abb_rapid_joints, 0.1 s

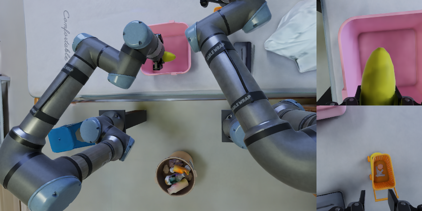R joints -65 -91 -113 -62 87 -55, 496 -269 692, 8 -2 -100, 98 -18 8, 36. L joints -121 -88 -111 -71 90 -118, 322 -5 714, 0 0 -100, 100 -5 0, 46. Camera 151 -197 1535, -4 25 -97, -2 -97 -25
T_ROB_R: MoveAbsJ [-65.4,-90.7,-113.3,-62.4,87.2,-54.9], vmax, fine, tool0;
T_ROB_R: g_MoveTo 35.9;
T_ROB_L: MoveAbsJ [-121.0,-87.7,-111.3,-71.1,90.0,-117.9], vmax, fine, tool0;
T_ROB_L: g_MoveTo 46.3;

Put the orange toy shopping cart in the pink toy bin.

T_ROB_L: MoveAbsJ [-117.6,-89.5,-109.2,-71.5,90.0,-119.6], vmax, fine, tool0;
T_ROB_L: g_MoveTo 6.3;
